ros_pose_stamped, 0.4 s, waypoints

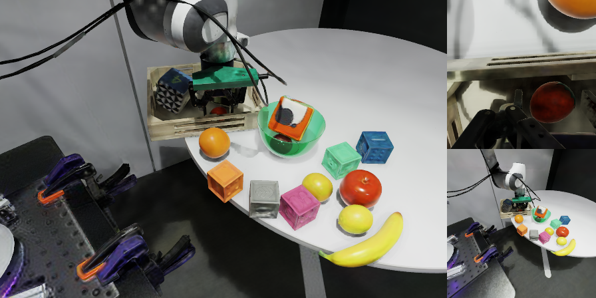R 559 91 28, -1 -1 -100, -82 57 0, 62. Camera 163 -394 519, 46 54 -70, 76 -65 -1
pose: {position: {x: 0.5586, y: 0.0910, z: 0.0283}, orientation: {x: 0.464, y: -0.886, z: 0.001, w: 0.005}}
gripper: {position: 0.0618}

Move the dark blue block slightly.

pose: {position: {x: 0.5590, y: 0.0896, z: 0.0966}, orientation: {x: 0.463, y: -0.886, z: 0.001, w: 0.005}}
gripper: {position: 0.0623}
